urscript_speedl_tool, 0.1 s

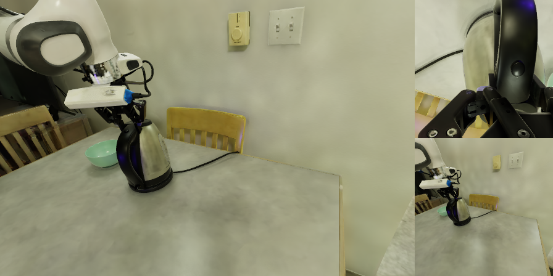R -245 235 554, 1 96 28, -100 -1 7, 44. Camera 460, -3 45 89, 100 8 0

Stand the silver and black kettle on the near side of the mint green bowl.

speedl(in_tool([-0.004, 0.001, -0.024, 0.00, 0.00, 0.00]), a=5)
rq_move(244)
